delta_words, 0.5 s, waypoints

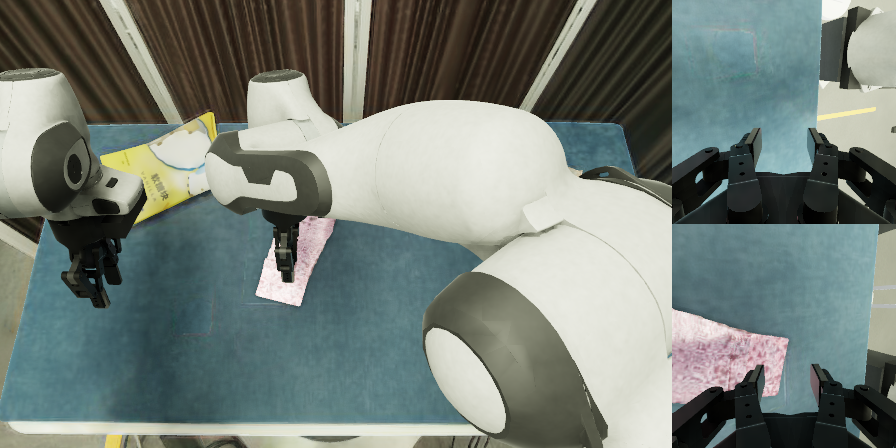R -85 812 272, -1 87 -50, -1 -50 -87, 42. L -352 732 209, -1 87 -50, -1 -50 -87, 42. Camera 901, -1 92 39, 100 1 0

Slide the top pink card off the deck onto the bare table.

R left 13 down 9 away 4 tipaway 0 close 1 L right 0 open 1
